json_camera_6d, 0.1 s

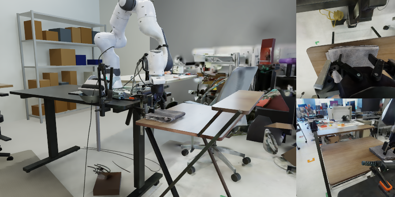R 57 74 1268, 4 98 22, 61 -20 77, 89. Camera 320, 0 -99 -17
{"arm": {"position": [0.057, 0.074, 1.268], "rotation": [-0.790, -0.101, 0.605, 0.612, -0.196, 0.766], "gripper": 0.089}}

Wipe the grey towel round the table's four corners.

{"arm": {"position": [0.073, 0.105, 1.247], "rotation": [-0.790, -0.104, 0.604, 0.612, -0.193, 0.767], "gripper": 0.089}}
